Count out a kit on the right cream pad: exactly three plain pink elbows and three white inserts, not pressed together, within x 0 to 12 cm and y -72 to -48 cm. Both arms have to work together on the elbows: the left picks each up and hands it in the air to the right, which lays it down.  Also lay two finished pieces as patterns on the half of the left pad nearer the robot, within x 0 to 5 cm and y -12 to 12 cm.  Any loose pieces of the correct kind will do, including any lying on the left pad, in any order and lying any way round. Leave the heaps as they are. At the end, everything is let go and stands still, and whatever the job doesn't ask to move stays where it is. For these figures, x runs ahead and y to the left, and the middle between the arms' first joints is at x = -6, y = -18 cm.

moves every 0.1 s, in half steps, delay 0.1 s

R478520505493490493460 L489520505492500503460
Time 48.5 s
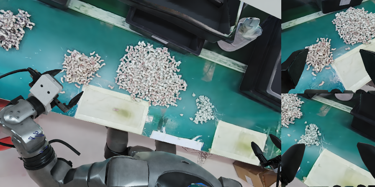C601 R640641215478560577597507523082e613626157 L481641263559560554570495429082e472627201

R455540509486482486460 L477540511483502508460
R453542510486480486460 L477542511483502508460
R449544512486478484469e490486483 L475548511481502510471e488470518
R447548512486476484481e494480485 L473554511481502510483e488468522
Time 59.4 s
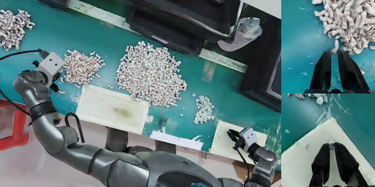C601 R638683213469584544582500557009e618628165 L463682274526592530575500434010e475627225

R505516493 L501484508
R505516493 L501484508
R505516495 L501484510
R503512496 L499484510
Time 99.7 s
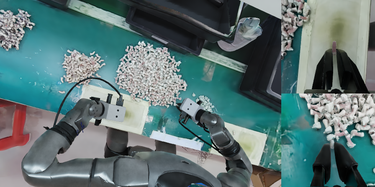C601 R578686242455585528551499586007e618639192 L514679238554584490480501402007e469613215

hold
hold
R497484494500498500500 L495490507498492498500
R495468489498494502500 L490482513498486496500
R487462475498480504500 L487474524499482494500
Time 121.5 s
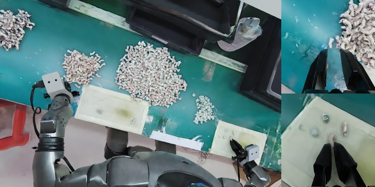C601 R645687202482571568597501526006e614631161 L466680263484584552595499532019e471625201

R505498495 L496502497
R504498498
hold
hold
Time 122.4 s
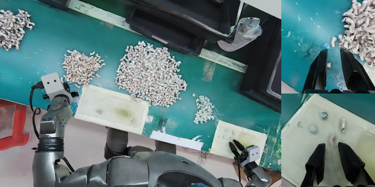C601 R645687201483572567597500525021e614631161 L465680263483584551595500532019e471625201

hold
hold
hold
R496482502
R493464505498496500500
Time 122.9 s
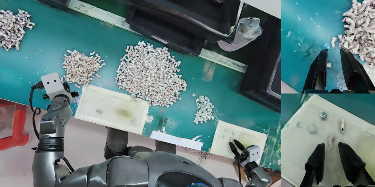C601 R645686201482572567597500525022e614630161 L465680263483584551595500532019e471625201

R479448527495484505500
R469442548493472509500
R455454562491466511500
R447468563490466513500
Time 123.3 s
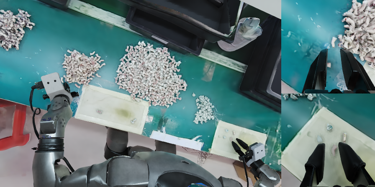C601 R642678205473575561593504537022e616624159 L465680263483584551595500532019e471625201

R457484543493476511500
R455492544493478509500
R451494548493476507500
R450492554493474507500
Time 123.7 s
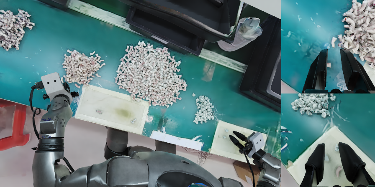C601 R635675214460576551585511551022e620622163 L465680263483584551595500532019e471625201

R448498555495476505500
R444500555494478503500
R442502557494478501500
R442506555496480497500 L497508506
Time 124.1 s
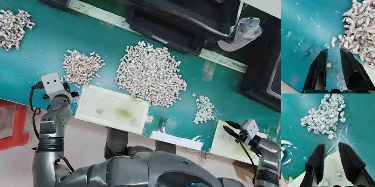C601 R625674224450576542576514564022e623622169 L465680263483584551595500532019e471625201

R442510555497484492500 L493516513
R442510555497484490500 L490522517502500502500
R442512557499488488500 L493522513
R444518557501490488500 L495520507
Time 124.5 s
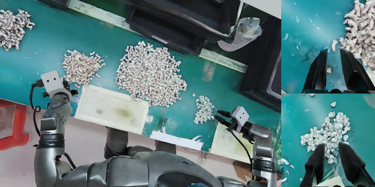C601 R615674235449578536569512571022e625624177 L464683265482584551594500533019e472626202

R448520553500492486500 L498520500
R464514537501494488500 L500512500
R471514528501496488500 L502508502
R475512529503498490500 L502506502
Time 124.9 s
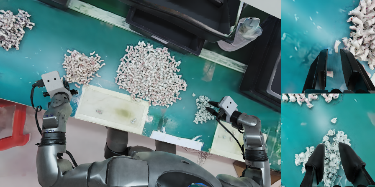C601 R607677243452581534566508574022e624629184 L464686265482584551594501533019e472628203

R474508533505498489500 L502506502
R479506529505498491500 L502504502
R483504524505498491500 L502502504
R485500524505498493500 L502502504
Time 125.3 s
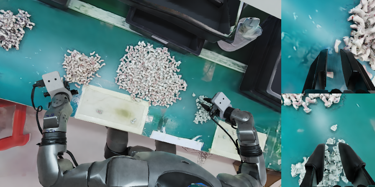C601 R603680246456583534566505575022e623631188 L464687265481584551594501533019e472629203

R486498522505498493500 L502502504
R488498520503498496500
R488498520505498495500 L500502502
R488496520505498495500
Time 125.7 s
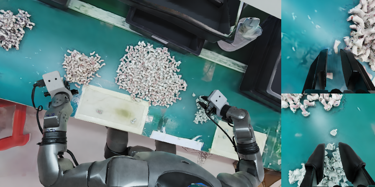C601 R602681248458584533566503575022e623632190 L464687265482584551595501533019e473629204

R490496521505498495500 L500502500
R492494519506498497500
R494494515506498497500
R497492512
